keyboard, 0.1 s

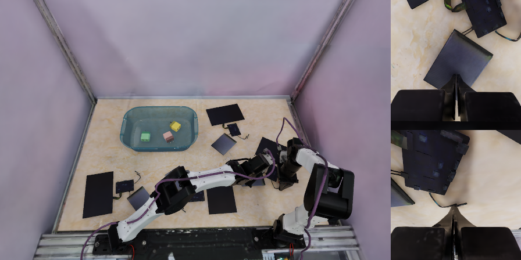R 400 934 346, 0 100 0, 99 0 -11, 0. L 266 927 388, 51 76 40, 61 1 -79, 0. Camera 949, 2 82 57, 100 -2 0

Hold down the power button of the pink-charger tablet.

L> a1
